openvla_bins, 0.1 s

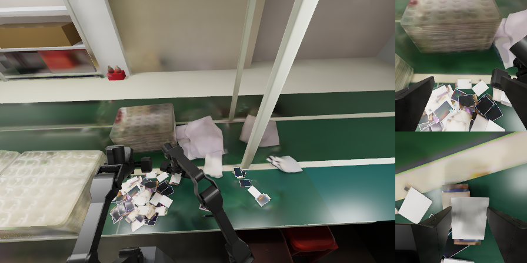R -119 257 918, -6 63 77, 97 23 -12, 39. L -290 139 715, -6 -8 100, 100 -5 5, 86. Camera 881, -2 -70 -71

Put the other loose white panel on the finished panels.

125 129 127 128 125 126 97 128 128 128 128 128 128 255
